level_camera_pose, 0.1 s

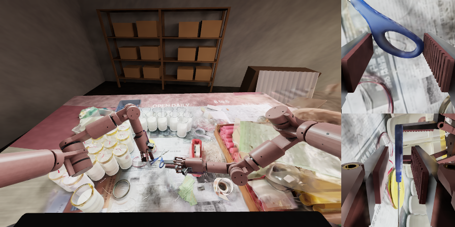R -19 599 342, -93 28 22, -21 -94 28, 20. L -116 624 375, 24 93 -26, -15 -23 -96, 46. Base. Camera 703, 0 60 80, 100 0 0
R495650336407528522479406528020 L471656344524593474485477404046 B500500500

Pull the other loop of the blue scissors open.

R497648335408529526479407529022 L471656344524593474485477404037
